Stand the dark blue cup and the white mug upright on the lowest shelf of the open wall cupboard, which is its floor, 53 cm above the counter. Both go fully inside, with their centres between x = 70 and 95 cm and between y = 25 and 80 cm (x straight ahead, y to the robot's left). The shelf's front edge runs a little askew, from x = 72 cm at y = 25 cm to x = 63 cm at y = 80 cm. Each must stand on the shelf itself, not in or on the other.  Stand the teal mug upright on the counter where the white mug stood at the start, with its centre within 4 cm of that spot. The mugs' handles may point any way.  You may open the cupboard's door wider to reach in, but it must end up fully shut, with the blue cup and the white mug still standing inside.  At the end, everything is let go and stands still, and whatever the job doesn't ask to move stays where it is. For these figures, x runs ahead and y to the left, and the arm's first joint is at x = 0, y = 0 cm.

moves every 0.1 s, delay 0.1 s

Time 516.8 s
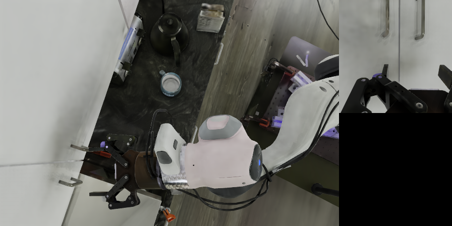C583 R457696245405532495506500400087e614729294

R524502503
R524502502
R521502503
R519502503
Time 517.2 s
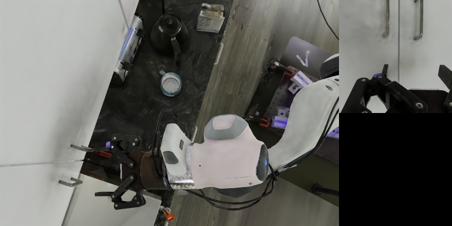C583 R460696245405532495506500400087e616727294

R516503503
R514503503
R513503503
R513503503
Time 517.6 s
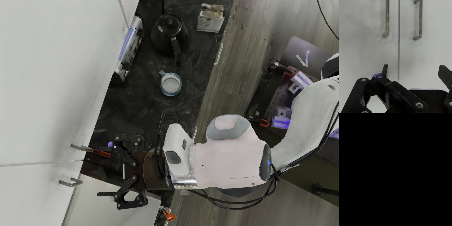C583 R461695245405531495505500400087e618727295

R512505503
R509509502
R505513502
R500514501
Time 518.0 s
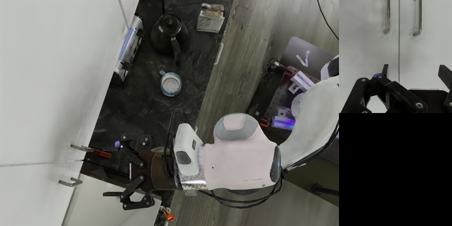C583 R465694246405530496504499400087e621725296

R497511500
R496506499
R497501499
R497498499
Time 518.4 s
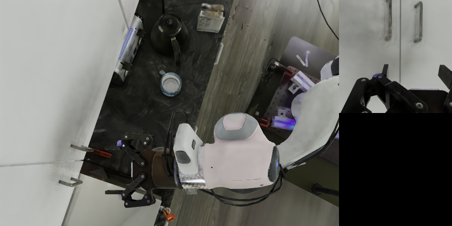C583 R465697246405532497504500400087e622725296

R498497499
R498497499
R498497499
R498497499
R498497499
R497498499
R497499499
R497500499
